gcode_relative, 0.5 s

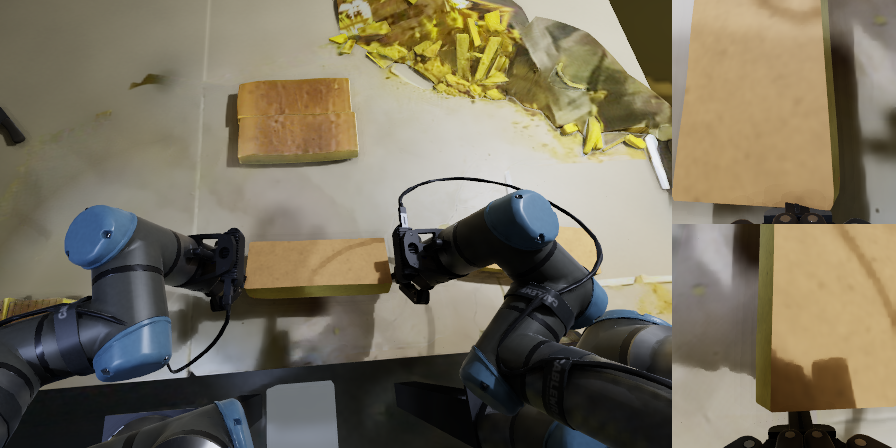R 280 -126 48, 0 39 -92, 100 -2 -1, 0. L 291 154 49, -1 -39 -92, -100 3 0, 0. Camera 133 20 744, 35 -6 -93, -8 -100 3

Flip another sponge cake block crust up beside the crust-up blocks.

T1 G91 G1 X32.2 Y-0.3 Z43.3 A0.0 B0.0 C0.0 S0.3
T2 G91 G1 X31.8 Y-1.2 Z43.0 A0.0 B0.0 C0.0 S0.0
